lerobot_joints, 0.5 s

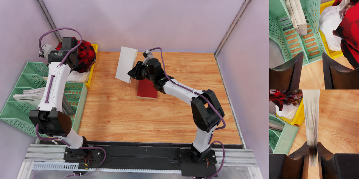R joints 36 106 75 11 -11 38, 414 57 192, 64 69 -32, 40 -67 -63, 15. L joints 0 91 101 -71 -46 -59, 344 405 282, 34 71 -61, 93 -36 9, 32. Camera -168 13 939, 53 2 -85, 3 -100 -1
{"right_j1.pos": 35.7, "right_j2.pos": 105.5, "right_j3.pos": 75.0, "right_j4.pos": 11.3, "right_j5.pos": -11.0, "right_j6.pos": 38.5, "right_grip.pos": 17, "left_j1.pos": -0.3, "left_j2.pos": 91.1, "left_j3.pos": 100.8, "left_j4.pos": -70.8, "left_j5.pos": -45.6, "left_j6.pos": -58.6, "left_grip.pos": 36}

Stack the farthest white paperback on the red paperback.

{"right_j1.pos": 19.7, "right_j2.pos": 109.8, "right_j3.pos": 76.5, "right_j4.pos": 0.2, "right_j5.pos": -40.9, "right_j6.pos": 47.2, "right_grip.pos": 0, "left_j1.pos": 9.0, "left_j2.pos": 100.3, "left_j3.pos": 105.1, "left_j4.pos": -68.2, "left_j5.pos": -41.6, "left_j6.pos": -62.2, "left_grip.pos": 35}
